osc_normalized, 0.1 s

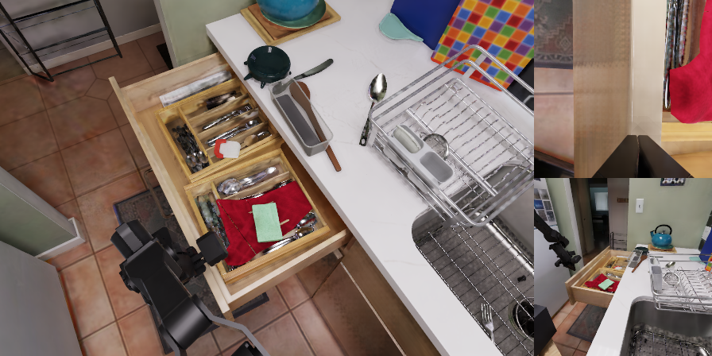R -38 399 226, 30 22 -93, 95 -1 30, 0. Camera -9 150 982, 25 42 -87, 87 -50 1

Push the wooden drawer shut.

[-0.041, -0.049, 0.006, 0.027, -0.026, 0.029, 1.00]
